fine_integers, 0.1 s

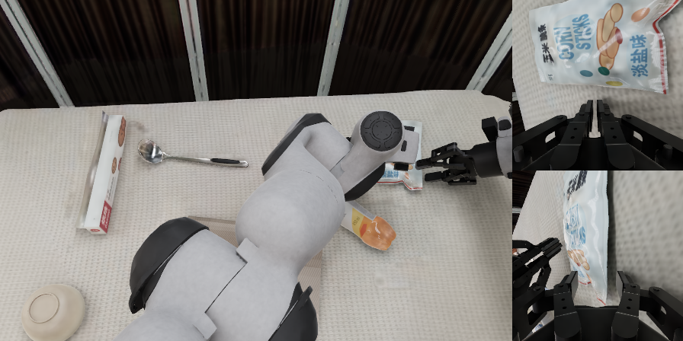R 603 -421 35, 22 72 -65, -22 -62 -76, 46. L 668 -290 30, 44 -20 -87, -85 21 -48, 7. Camera 123 5 878, 51 -3 -86, -5 -100 0
60303,-42064,3543,-22582,3668,-1412,4620,66774,-28951,3037,-17238,22471,-6502,661

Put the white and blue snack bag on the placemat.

60758,-41987,3398,-22518,3619,-1669,4633,66766,-28997,2965,-17192,22577,-6565,656
